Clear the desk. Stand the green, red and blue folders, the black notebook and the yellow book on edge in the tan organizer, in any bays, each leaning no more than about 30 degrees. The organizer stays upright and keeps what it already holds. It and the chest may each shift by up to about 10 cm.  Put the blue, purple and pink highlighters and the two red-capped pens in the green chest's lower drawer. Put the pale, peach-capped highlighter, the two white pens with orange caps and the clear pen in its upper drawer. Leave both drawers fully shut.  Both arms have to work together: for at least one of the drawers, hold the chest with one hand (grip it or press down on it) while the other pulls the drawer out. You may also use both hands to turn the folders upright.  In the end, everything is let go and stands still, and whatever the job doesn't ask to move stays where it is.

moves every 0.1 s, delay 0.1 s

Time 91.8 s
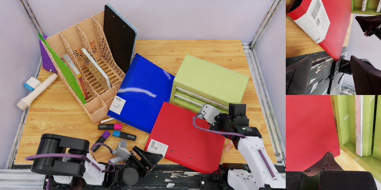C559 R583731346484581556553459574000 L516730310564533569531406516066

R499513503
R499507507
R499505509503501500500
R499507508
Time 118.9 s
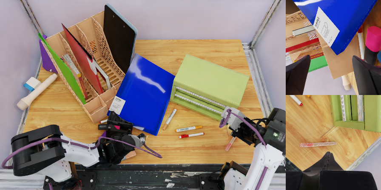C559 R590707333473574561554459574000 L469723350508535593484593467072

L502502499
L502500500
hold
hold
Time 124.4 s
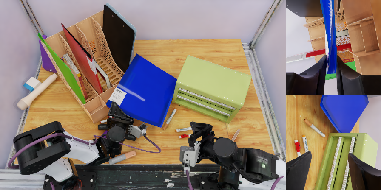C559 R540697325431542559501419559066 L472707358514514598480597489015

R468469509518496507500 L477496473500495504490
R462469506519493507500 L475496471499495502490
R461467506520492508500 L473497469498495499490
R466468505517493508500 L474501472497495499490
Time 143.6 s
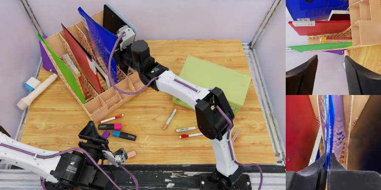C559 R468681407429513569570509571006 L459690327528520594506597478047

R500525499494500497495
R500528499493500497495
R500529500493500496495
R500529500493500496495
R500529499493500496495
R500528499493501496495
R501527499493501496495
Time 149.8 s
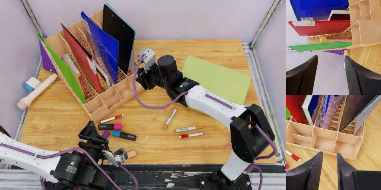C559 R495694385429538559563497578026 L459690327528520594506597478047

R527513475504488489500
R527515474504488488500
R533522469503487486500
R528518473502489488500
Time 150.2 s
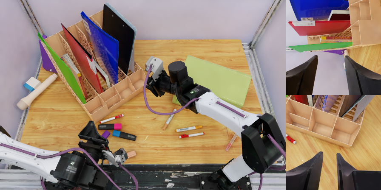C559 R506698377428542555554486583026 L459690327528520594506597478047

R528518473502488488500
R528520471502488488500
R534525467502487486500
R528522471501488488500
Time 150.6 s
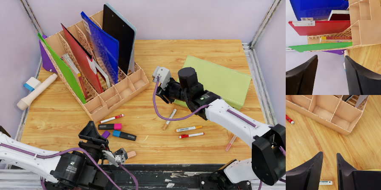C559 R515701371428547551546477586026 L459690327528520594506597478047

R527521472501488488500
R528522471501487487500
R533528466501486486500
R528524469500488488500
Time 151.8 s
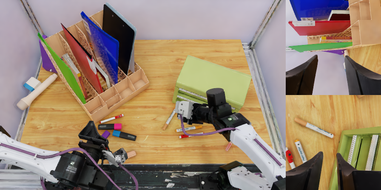C559 R543713352435562544514453587026 L459690327528520594506597478047

R524526464496486489500
R521527465495486490500
R522528464494487490500
R519526465494488492500
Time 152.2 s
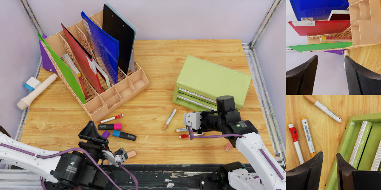C559 R552717348438566542504449586026 L459690327528520594506597478047

R512521469493488494500
R504522474490490496500
R497523477487492498500
R494524480486493499500
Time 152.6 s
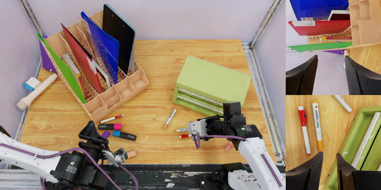C559 R558721343442571539493448585026 L459690327528520594506597478047

R495524481485495500500
R495523482485495500500
R495520483486496500500
R494519483487496500500
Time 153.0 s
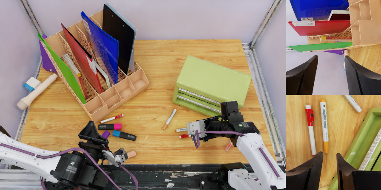C559 R558725342443575533491454588026 L459690327528520594506597478047

R494515484489496500500
R495512485490497501500
R496510486491497501500
R496509487492498501500
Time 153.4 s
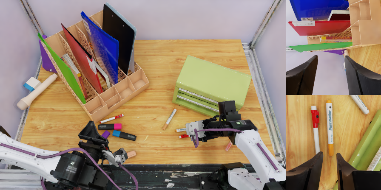C559 R558728341443577528489459590026 L459690327528520594506597478047

R496508487493498501500
R496507487493498501500
R497507488493498501500
R497506488494498501500
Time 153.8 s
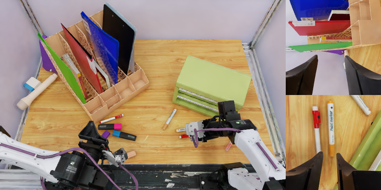C559 R558729340443578527488460591026 L459690327528520594506597478047

R498504491495499501500
R498501494
R498500497
hold
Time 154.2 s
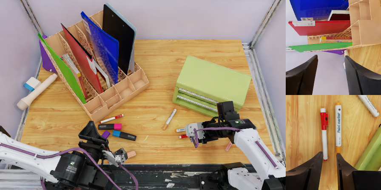C559 R557731338442579522488465593026 L459690327528520594506597478047

hold
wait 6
R497508502496499499500
R494514502492499498500
R492519503490498497500
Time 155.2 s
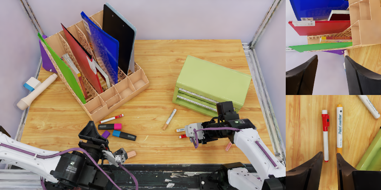C559 R556731337442579520487466593026 L459690327528520594506597478047

R493517505491500497500
R496507510496501498500
R498501514500502498500
R499501514499502497500
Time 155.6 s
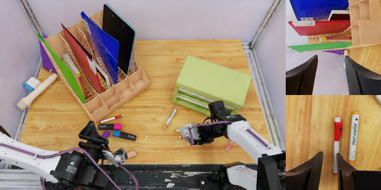C559 R554739334443582507483480596026 L459690327528520594506597478047

R498501514498502497500
R498501515498502497500
R498501515499502496500
R499503513498502496500
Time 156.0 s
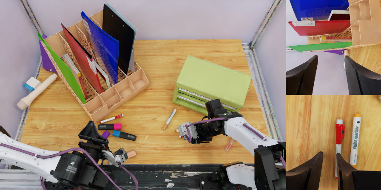C559 R553740335443582503483485597026 L459690327528520594506597478047

R501503510499502496500
R503503508499502496500
R505503507500502496500
R505503506500502496500
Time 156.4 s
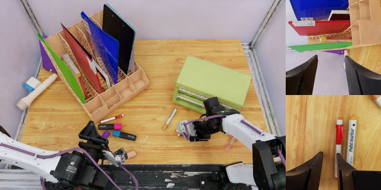C559 R552740336443582502483486597025 L459690327528520594506597478047

R505503506500502496500
R505503506500502496500
R505503506500502496500
R505503506500502496500
R508491507507502498500
R512478507514502500500
R512472508516503498500
R511471506513503495500
R506484504503503490506
R504495504495504486506
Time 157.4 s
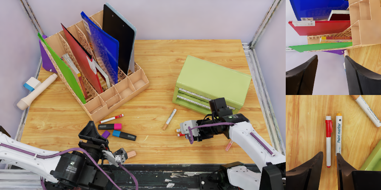C559 R553732338442580515485471594025 L459690327528520594506597478047

R501494509493505485505
R504493512496507487500
R506493511498507491500
R508495509500506494500
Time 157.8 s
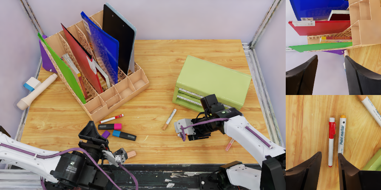C559 R551732338451587509482479596031 L459690327528520594506597478047

R507495508501504495500
R505493510502503496500
R505493510502503497500
R503493509502502498500
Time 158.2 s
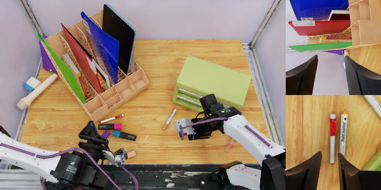C559 R553732338454588510484481597031 L459690327528520594506597478047

R503497505
R502499502
hold
hold
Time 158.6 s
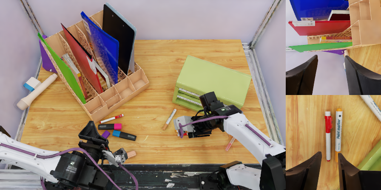C559 R553731339455589511484480597031 L459690327528520594506597478047

hold
hold
R497508505496500498500
R495515508492501496500
R495520510490501495500
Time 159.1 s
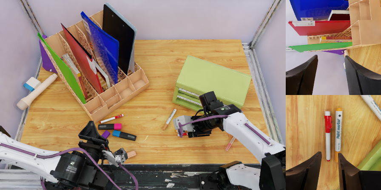C559 R553731340456589511484481597031 L459690327528520594506597478047

R495518509491501496500
R495510508496500498500
R494508506497499499500
R494508504498499499500
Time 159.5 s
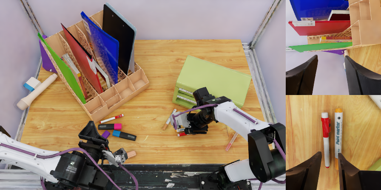C559 R553737342461592500486494599031 L459690327528520594506597478047

R494509502497499499500
R495509501497499498500
R495509502497499498500
R495510501496499498500
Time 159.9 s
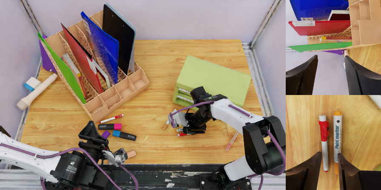C559 R552740343463593496486498599031 L459690327528520594506597478047

R497509498496499499500
R499508495497499499500
R499507494
R499507494
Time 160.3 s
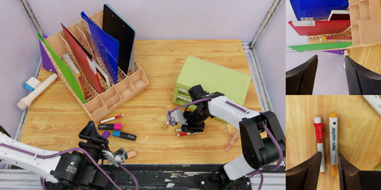C559 R551740344463593495486500599031 L459690327528520594506597478047

R499507494
R499507494
R499507494
R499507494
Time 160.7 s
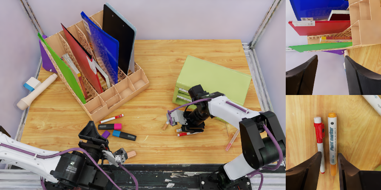C559 R551740344463593495486500599031 L459690327528520594506597478047

R499507494
R501493495505498502500
R504479496512498505500
R506471488517498507500
R508469479519497509500
R507484479512497506500
R504499484505497503500
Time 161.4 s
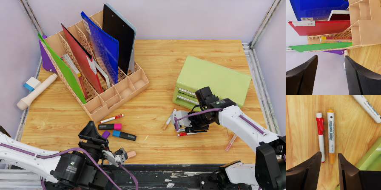C559 R552730343457590512487481597031 L459690327528520594506597478047

R501509488498497501500
R501513489496497500500
R500512490497497500500
R500511490497497500500
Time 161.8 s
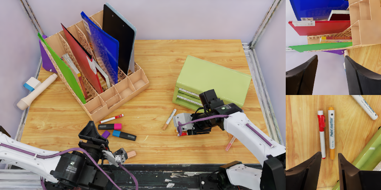C559 R553728342456589515486477596031 L459690327528520594506597478047

R500509491498498501500
R499504496
R498501499
R498498502
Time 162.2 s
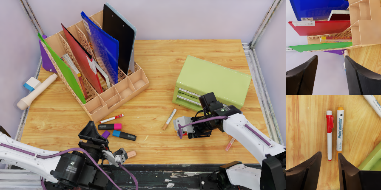C559 R553731339456589511484481597031 L459690327528520594506597478047

R498498502
R499498502
hold
hold
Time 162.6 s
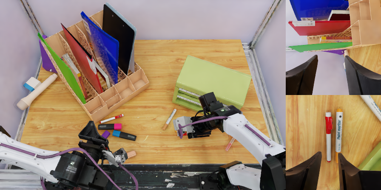C559 R553731339455589511484480597031 L459690327528520594506597478047

hold
hold
hold
hold
hold
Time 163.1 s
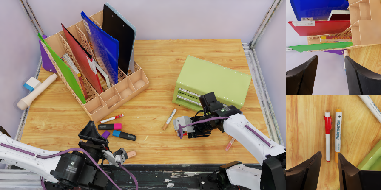C559 R553731340455589512484479597031 L459690327528520594506597478047

hold
R499509504495500497500
R497516507491500496500
R496520510488501495500
R495514515491501495500
R494502518497501497500
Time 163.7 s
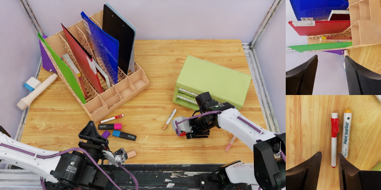C559 R553738338459591501484492598031 L459690327528520594506597478047

R494500516498501498500
R496502511498501497500
R496505508496501497500
R496506507496500497500
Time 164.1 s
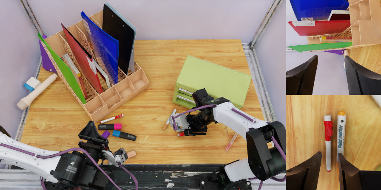C559 R552740341460592498485496599031 L459690327528520594506597478047

R496506508496500497500
R497509505495500496500
R498509502496500496500
R499509500496499496500
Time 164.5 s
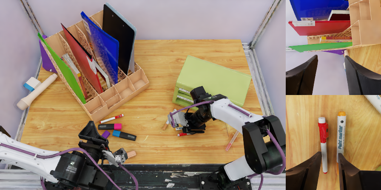C559 R551740343461592496486498599031 L459690327528520594506597478047

R500509498497499496500
R500509498497499497500
R500509498497499497500
R500509498497499497500
R500509498497499497500
R500509498497499497500
R500509498497499497500
R503495499504499499500
R505481500511499502500
R507473492516498505500
R509467485519498506500
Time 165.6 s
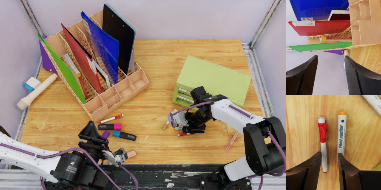C559 R551738343460591500486494599031 L459690327528520594506597478047

R506479487513498504500
R504492492505498501500
R503504495
R503507495496499498500
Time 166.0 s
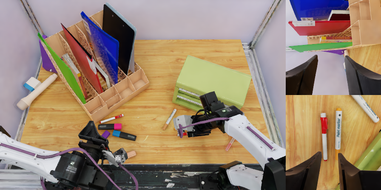C559 R552729341454587515486476596031 L459690327528520594506597478047

R502505496497499498500
R502505496498499498500
R502504496
R502503497
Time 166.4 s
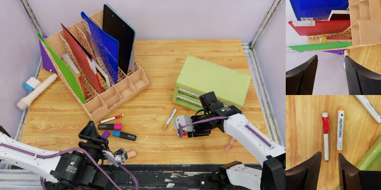C559 R552730340455588513485478596031 L459690327528520594506597478047

R502502498
R501502499
hold
hold
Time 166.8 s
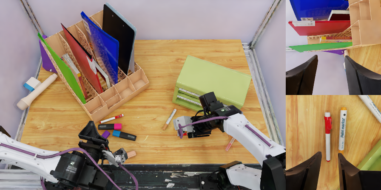C559 R553731339455589512484479597031 L459690327528520594506597478047

hold
R501499501
hold
hold
hold
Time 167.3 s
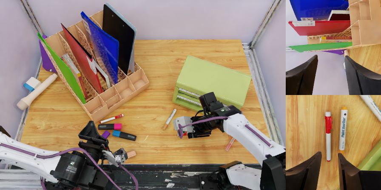C559 R553731339456589512484479597031 L459690327528520594506597478047

hold
hold
R498508501495500499500
R497515502491500497500
R496520503489500496500
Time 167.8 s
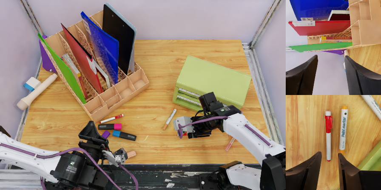C559 R553731339456589512484480597031 L459690327528520594506597478047

R493515506491500497500
R491501512
R490497514500500500500
R490497514500500500500
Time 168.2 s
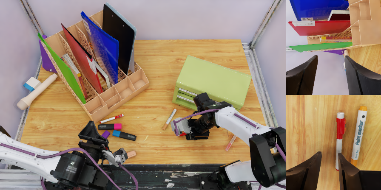C559 R554740337462592497484496599031 L459690327528520594506597478047

R491500512499500500500
R491502511498500499500
R492503509498501499500
R492503508497500499500
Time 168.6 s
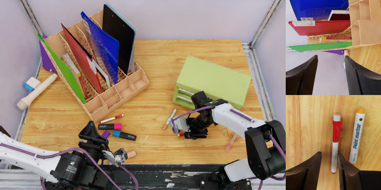C559 R553742338463593493484501599031 L459690327528520594506597478047

R492499510
R493497509
R494497507
R494497506
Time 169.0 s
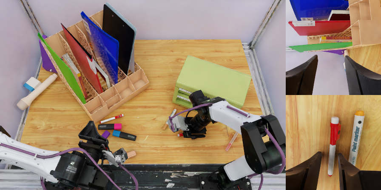C559 R553743338464593491484503599031 L459690327528520594506597478047

R494497506
R494497506
R495497505
R496498505
R497498504
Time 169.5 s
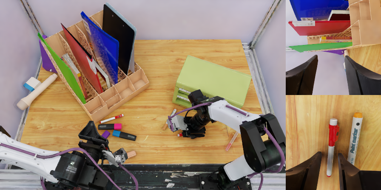C559 R552743339465593491483503599031 L459690327528520594506597478047

R497498504
R497498503
R498498502
R499498501
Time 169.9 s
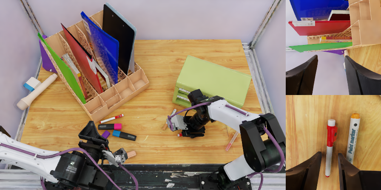C559 R551742339464593491483503599031 L459690327528520594506597478047

hold
hold
R499500500501500500470
R500501500501500500470
R500501500500501500481
